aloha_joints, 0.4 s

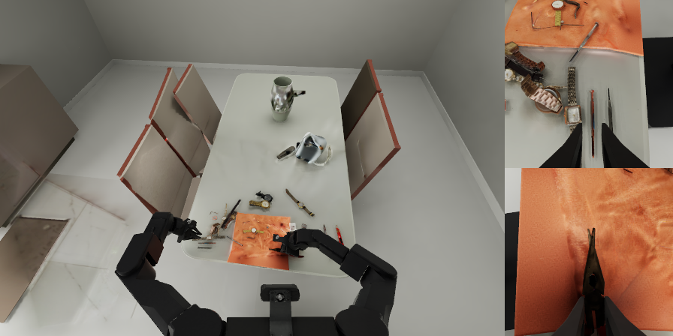R joints -43 31 65 -86 -48 35 55, 402 -62 36, 5 46 -89, 99 -13 -1, 16. L joints 61 -48 -73 51 -12 -73 47, 455 340 83, -1 -73 -68, -100 3 -1, 16. Camera -53 43 1200, 64 3 -77, 1 -100 -3
[1.059, -0.845, -1.276, 0.897, -0.207, -1.278, 0.825, 0.16, -0.755, 0.549, 1.141, -1.496, -0.845, 0.607, 0.964, 0.16]

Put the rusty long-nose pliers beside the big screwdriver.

[1.059, -0.845, -1.276, 0.897, -0.207, -1.278, 0.825, 0.17, -0.755, 0.566, 1.128, -1.514, -0.843, 0.600, 0.961, 0.00]
